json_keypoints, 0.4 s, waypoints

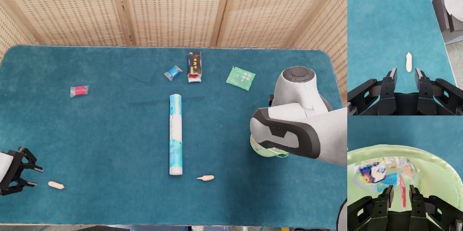R 434 -331 61, -22 -23 -95, -6 -97 25, 28. L 217 430 118, -5 -28 -96, -99 15 0, 32. Camera 169 8 872, 36 3 -93, 12 -99 1
{"right": {"points": [460.3, -303.4, 174.7, 435.2, -307.7, 55.0, 432.3, -354.1, 66.9]}, "left": {"points": [222.6, 464.1, 233.4, 191.6, 433.9, 118.5, 242.7, 426.2, 118.4]}}

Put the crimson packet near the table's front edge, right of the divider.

{"right": {"points": [459.5, -304.7, 177.5, 434.7, -309.0, 57.8, 431.7, -355.5, 69.7]}, "left": {"points": [222.6, 464.2, 233.6, 191.5, 434.0, 118.8, 242.8, 426.3, 118.7]}}
